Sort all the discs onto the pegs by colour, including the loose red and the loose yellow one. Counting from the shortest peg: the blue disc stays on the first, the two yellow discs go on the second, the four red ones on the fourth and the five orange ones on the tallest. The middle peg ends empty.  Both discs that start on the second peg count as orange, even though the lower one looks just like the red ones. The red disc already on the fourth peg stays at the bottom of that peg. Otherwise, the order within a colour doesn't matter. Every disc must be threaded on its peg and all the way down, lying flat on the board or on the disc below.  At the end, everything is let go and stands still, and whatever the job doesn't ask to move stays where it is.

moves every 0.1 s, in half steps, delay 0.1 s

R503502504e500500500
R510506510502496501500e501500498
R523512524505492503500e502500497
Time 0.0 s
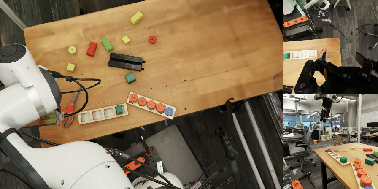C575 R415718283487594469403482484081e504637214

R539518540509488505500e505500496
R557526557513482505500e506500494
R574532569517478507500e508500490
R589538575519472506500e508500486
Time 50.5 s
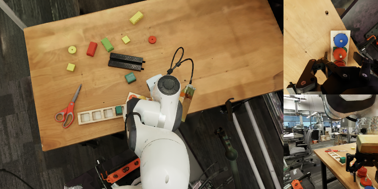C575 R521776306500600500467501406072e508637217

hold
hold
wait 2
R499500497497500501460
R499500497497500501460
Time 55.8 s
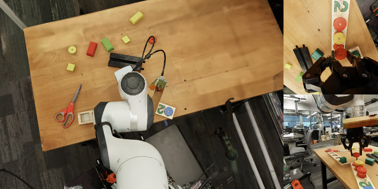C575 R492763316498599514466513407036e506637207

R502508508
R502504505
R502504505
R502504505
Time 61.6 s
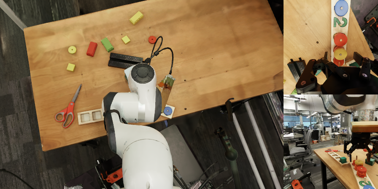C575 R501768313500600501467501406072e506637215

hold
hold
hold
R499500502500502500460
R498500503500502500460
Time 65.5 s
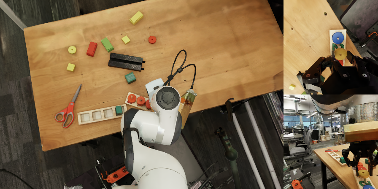C575 R519768305501599513463512408037e507638201

R506508497503494495490
R506508497502494497490
R506506497
R505502498
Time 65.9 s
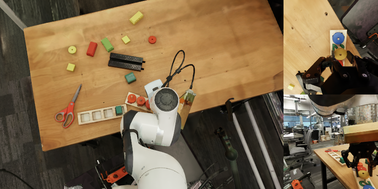C575 R519769305502599514466514407037e507638201

R505500498
R504500500
R504500500
hold
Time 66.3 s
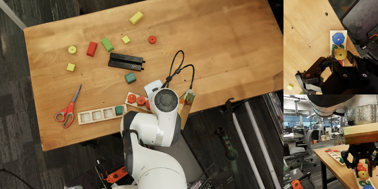C575 R520770305502599514467514407037e507638201

hold
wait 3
R499504502
R498506503
R498508508
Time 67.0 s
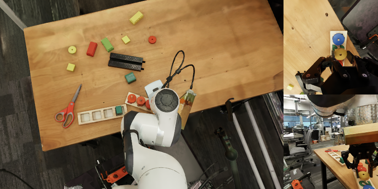C575 R520770305502599514467514407037e507638202

R499510513
R499508513
R499506513
R500500500
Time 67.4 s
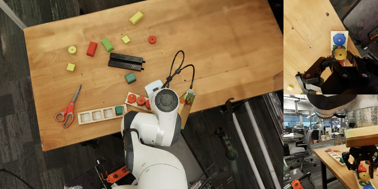C575 R520771306503599515467515407037e507638203

R500500500
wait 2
R500488500
R500474500
R503472495
R503470490
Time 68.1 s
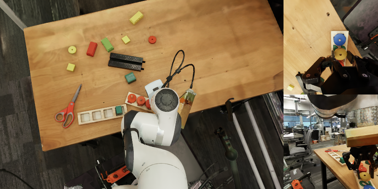C575 R520770306503599514467514407037e507638203

R503476490
R502482492
R497492494
R491500495
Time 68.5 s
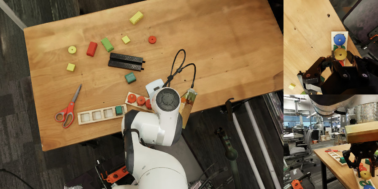C575 R521769306503599515467515407037e507638201

R490502494
R491506495
R490506497
R490506497
R491504500
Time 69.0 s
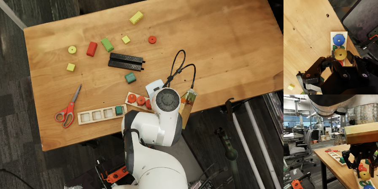C575 R521769305502599514467514407037e507638202

R491502500
R492500502
R492500502
R492500502
R493500501
R493500501
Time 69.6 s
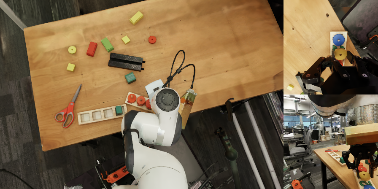C575 R520770305502599514467514407037e507638202

R496500500
hold
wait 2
R497502501
R495504502
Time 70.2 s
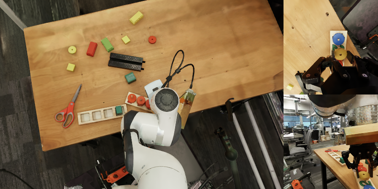C575 R520770305502599514467514407037e507638202

R496506507
R499508513
R500508516
R501506514
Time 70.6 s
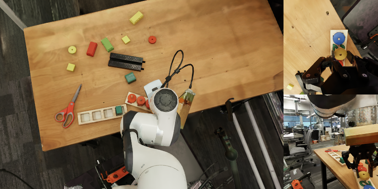C575 R519771306503599515467515407037e507638203

R502504513
R503502511
R501502510
R502502508
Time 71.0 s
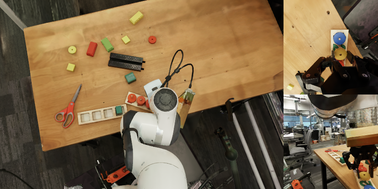C575 R519771306503599515467515407037e507638204

R502504508
R501506507495500502490
R501508503492500502490
R500510500485500503490
R498514495479500504490
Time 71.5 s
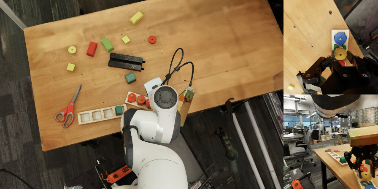C575 R520771308503599513467513407037e507637207

R500514491479500504490
R503512490481500505490
R507510488484500505490
R507508488486498504490
